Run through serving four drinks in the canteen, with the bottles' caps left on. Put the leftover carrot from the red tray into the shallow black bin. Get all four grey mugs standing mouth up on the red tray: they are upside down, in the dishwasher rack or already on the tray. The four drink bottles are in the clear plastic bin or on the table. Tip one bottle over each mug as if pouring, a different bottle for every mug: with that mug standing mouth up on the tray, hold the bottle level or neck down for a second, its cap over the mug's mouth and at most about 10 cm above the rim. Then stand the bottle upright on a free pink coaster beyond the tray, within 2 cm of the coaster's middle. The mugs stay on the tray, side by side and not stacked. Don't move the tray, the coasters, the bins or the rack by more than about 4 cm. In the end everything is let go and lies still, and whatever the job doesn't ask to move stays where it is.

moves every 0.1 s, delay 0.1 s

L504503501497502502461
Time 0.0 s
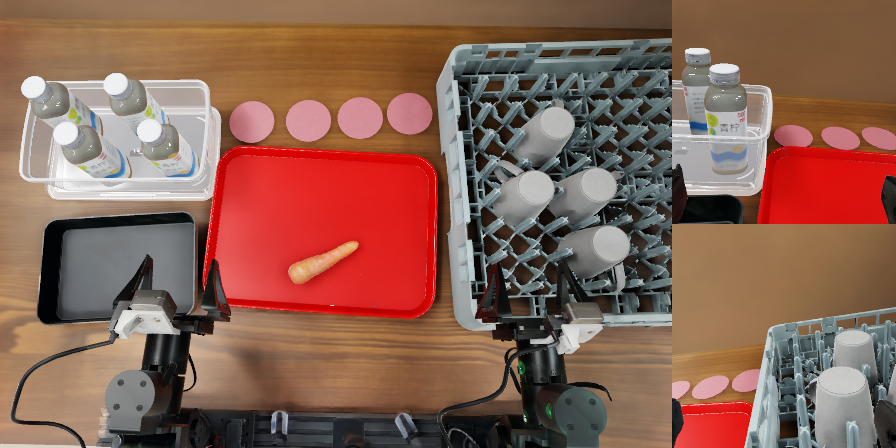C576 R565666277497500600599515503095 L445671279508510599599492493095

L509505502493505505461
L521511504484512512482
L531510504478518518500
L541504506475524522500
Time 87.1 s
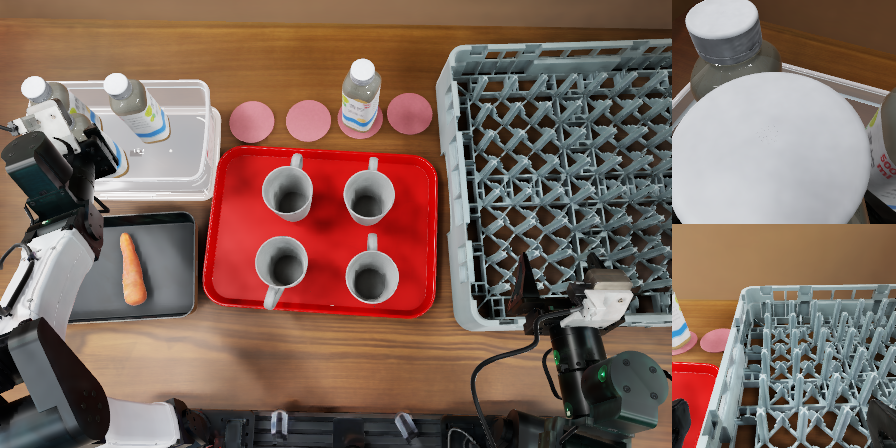C576 R572660279500527596600500500087 L395681335470554579594500535056

L525418494507506517490
L541437471505514531490
L556459452499520542490
L559477445495522548490
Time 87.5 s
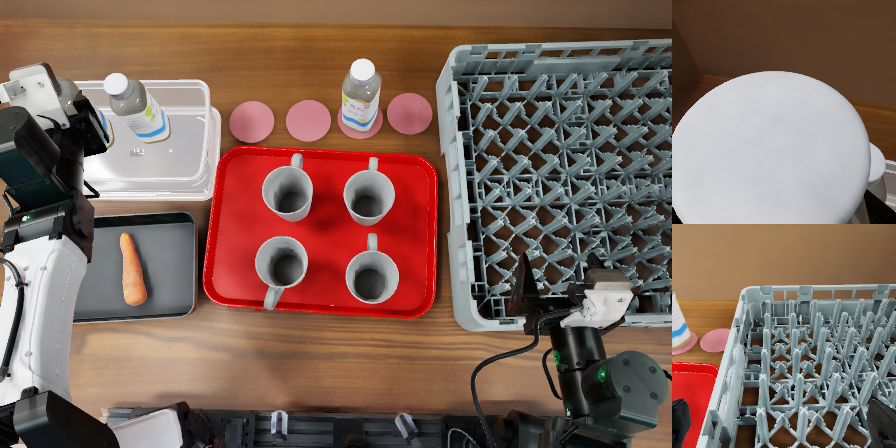C576 R572660279500527596600500500087 L404657333471542586596514526056

L559492451493523552490
L557501459493523554490
L557512472493523555490
L555521481492522555490
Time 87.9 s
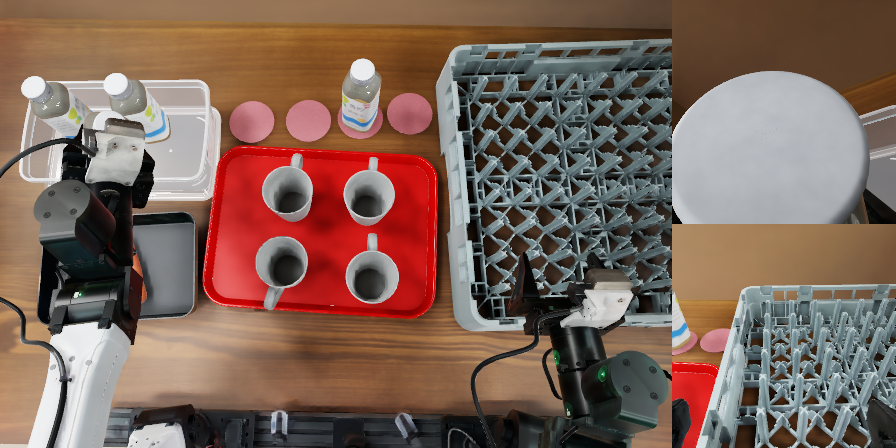C576 R572660279500527596600500500087 L425654319478529593581559500056

L555530490492522555490
L554534495493522555490
L553539503493522556490
L553548508492521556490
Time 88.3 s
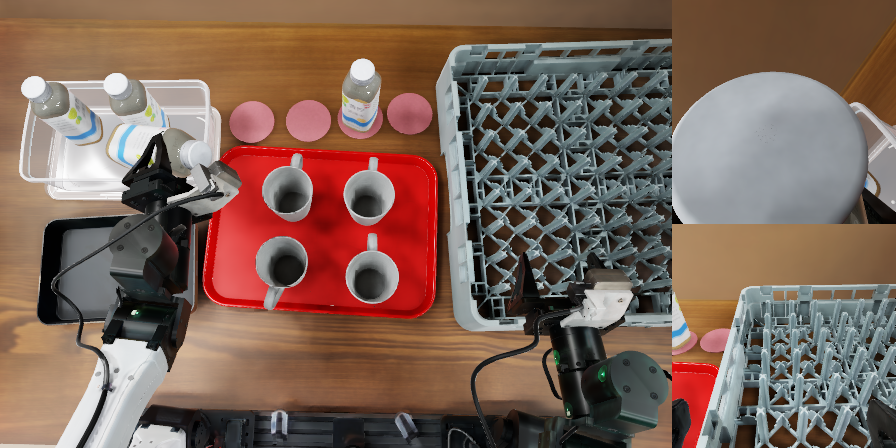C576 R572660279500527596600500500087 L444661317492521597537591483056

L549550511492520554490
L546548511493519551490
L532536508496515540490
L522523506498511530490
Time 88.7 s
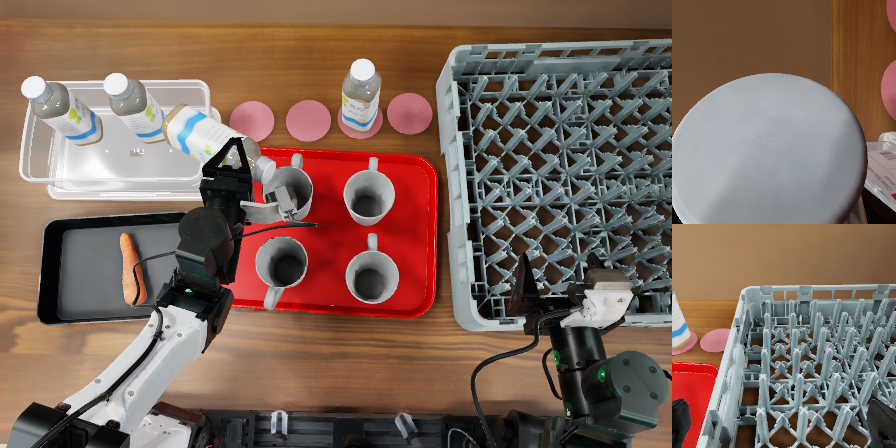C576 R572660279500527596600500500087 L461678320505527596483595474056

L510505504501506518490
L506495503503503510490
L502490502504501505490
L501491502503500502490
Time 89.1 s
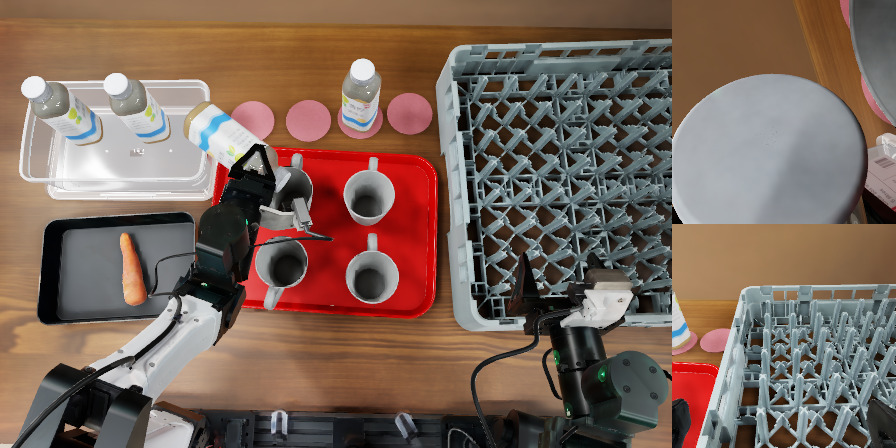C576 R572660279500527596600500500087 L464683321507530595463590475056

L501492501
L501492501
L501494500
L500495500
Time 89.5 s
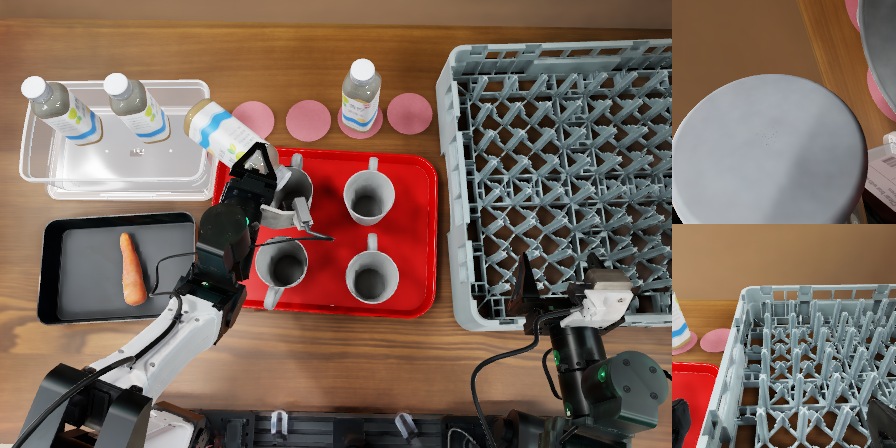C576 R572660279500527596600500500087 L464682322507529596462589476056

L500495500
L500496500
L500496500
L500496500
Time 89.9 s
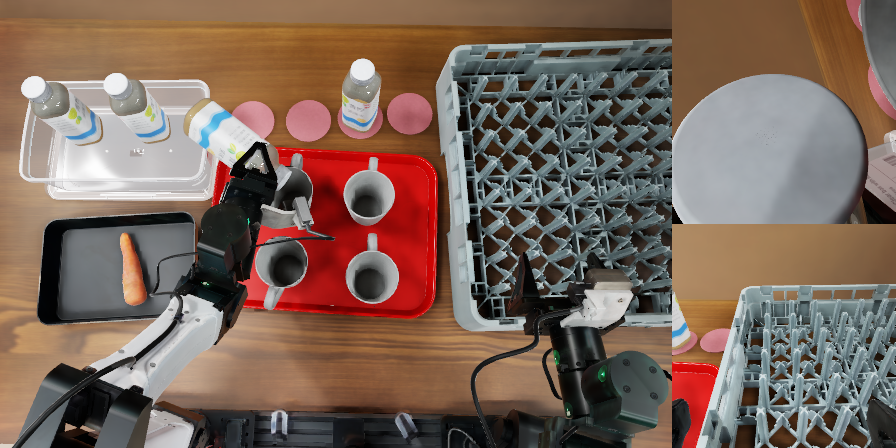C576 R572660279500527596600500500087 L464682322506528596462589476056

L500496500
L500496500
L500496500
L500497500
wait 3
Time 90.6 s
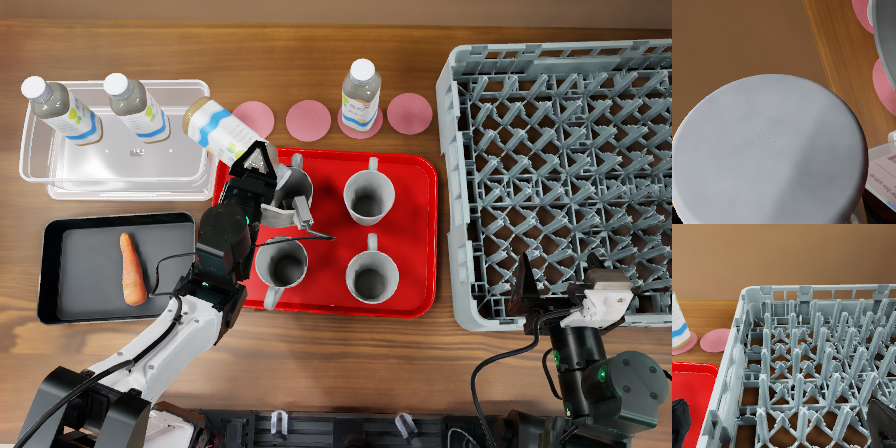C576 R572660279500527596600500500087 L464681322506527596462590477056

hold
L507497498500498496490
L514494497500496491490
L533486493499490477490
L545480490498484466490
L555473490498478454490
